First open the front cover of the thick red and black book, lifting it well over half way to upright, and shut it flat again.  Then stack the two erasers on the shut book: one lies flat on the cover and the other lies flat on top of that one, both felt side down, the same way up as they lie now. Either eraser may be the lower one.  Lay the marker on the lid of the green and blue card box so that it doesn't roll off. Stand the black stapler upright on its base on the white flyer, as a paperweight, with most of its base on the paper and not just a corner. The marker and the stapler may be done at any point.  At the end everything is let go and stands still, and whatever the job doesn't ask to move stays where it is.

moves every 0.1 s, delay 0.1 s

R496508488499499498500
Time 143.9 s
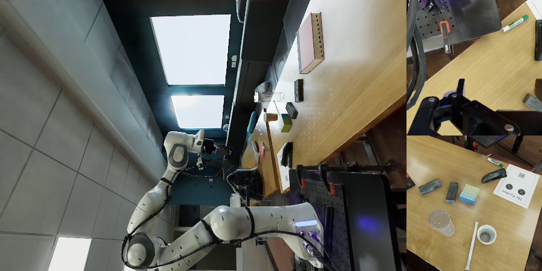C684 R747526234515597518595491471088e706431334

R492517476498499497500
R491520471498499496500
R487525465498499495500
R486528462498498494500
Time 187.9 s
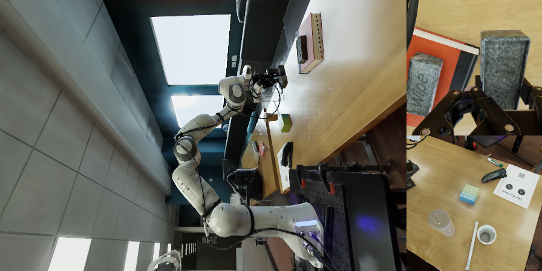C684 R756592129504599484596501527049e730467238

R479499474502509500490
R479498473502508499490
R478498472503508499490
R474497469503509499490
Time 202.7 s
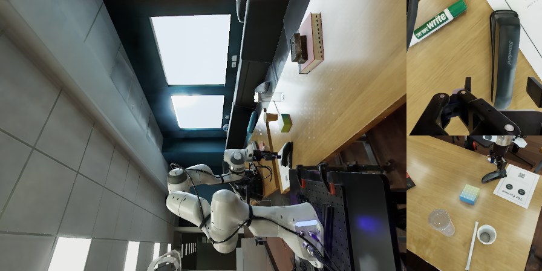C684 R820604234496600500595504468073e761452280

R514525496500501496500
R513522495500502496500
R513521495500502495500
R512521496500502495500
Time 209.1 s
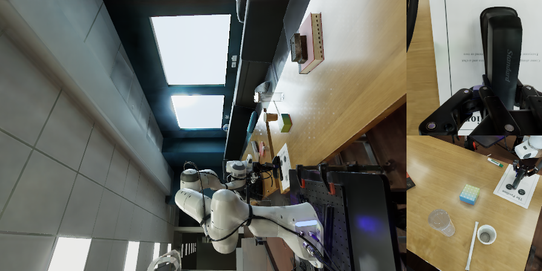C684 R853609254498600502594502533031e772465282

R507509496498499498490
R505507497
R503504499
R502501500
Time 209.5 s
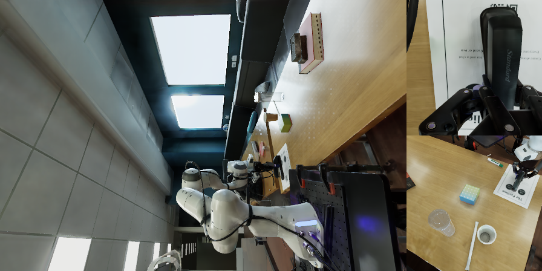C684 R855612252499600500594501535031e773468281

R501498501
R500498501
R499498501
R499498500
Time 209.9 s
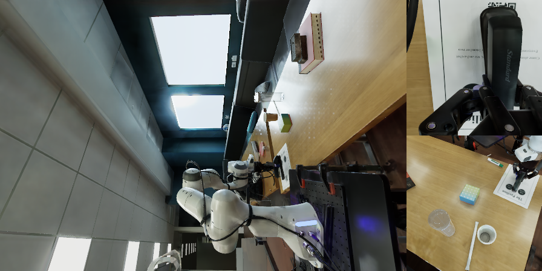C684 R855612252500600500594500535031e774468281

R499498500
R499498500
R498498500
R499498500
R499498500
R498503500
R498506500
R499509500
R499512500
R499515500
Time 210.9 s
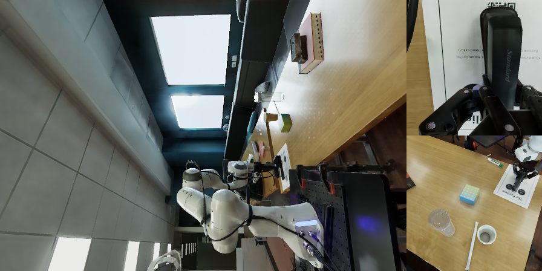C684 R855612252499600500594501534031e774468281

R500516500
R501516500
R502513499
R502510499
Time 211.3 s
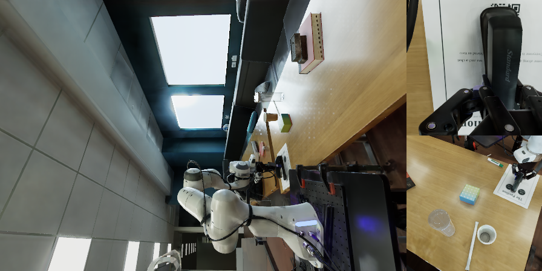C684 R854615253499600500594501534031e774470281

R503507499
R503506499
R503505499
R503506499
R503505499
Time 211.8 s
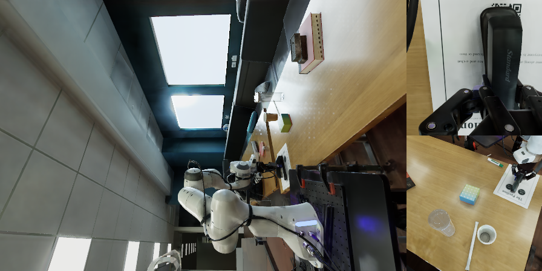C684 R854616253499600500594501534031e775470281

R502505499
R502503499
hold
hold
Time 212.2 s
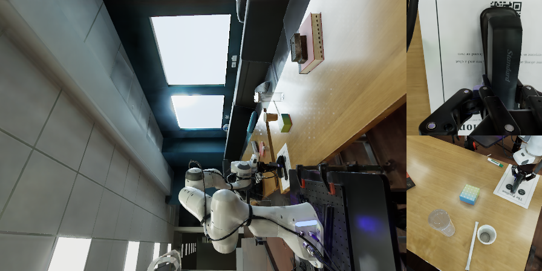C684 R855617252499600500594501534031e775472281

hold
hold
hold
R499499500500500500540
R499499500500500500540
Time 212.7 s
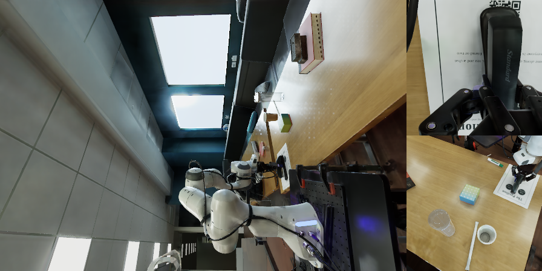C684 R855617252500600500594500534031e775472280

R499499500500500500540
R498499501500500500540
R498486501500497500539
R498473501500494500529
